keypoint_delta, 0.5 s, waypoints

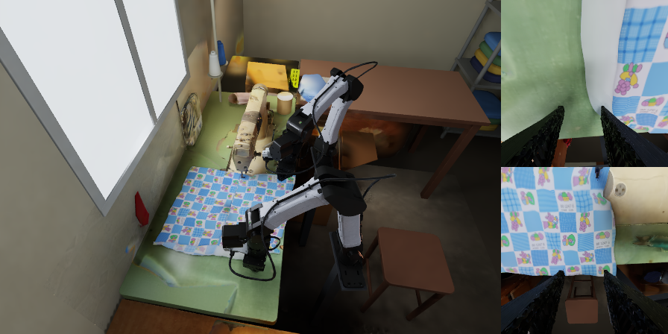R 126 859 771, -19 98 4, 22 1 98, 57. L 22 926 431, 3 100 0, 25 -1 97, 53. Camera 964, 0 73 68, 100 0 0

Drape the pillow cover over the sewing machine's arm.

R500500500501500505499500496 L501514500484500449511499552
